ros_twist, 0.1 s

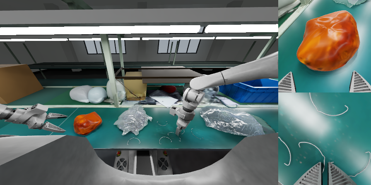R 113 -265 21, 0 0 -100, 65 -76 0, 11. L 146 582 98, 41 -41 -82, -85 -50 -18, 119. Base. Camera -245 25 580, 87 0 -49, 0 -100 -1

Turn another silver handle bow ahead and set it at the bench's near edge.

right_twist: {linear: {x: -0.003, y: 0.004, z: -0.021}, angular: {x: 0.00, y: 0.03, z: -0.02}}
right_gripper: {position: 0.011}
left_twist: {linear: {x: 0.000, y: 0.000, z: 0.000}, angular: {x: 0.00, y: 0.00, z: 0.00}}
left_gripper: {position: 0.119}
cmd_vel: {linear: {x: 0.000, y: 0.000}, angular: {z: 0.00}}
